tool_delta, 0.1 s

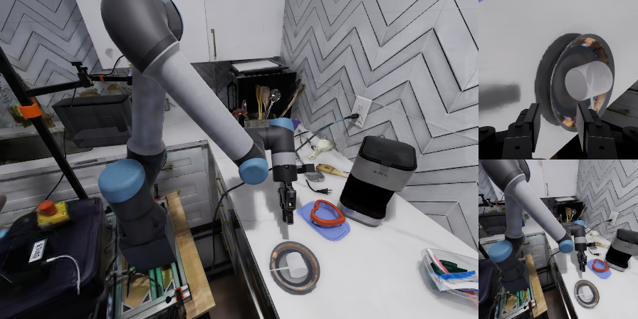R 140 487 384, 3 74 -67, 3 -67 -74, 30. Camera 574, -1 58 82, 100 2 0

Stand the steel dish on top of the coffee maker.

R499499508500500500500
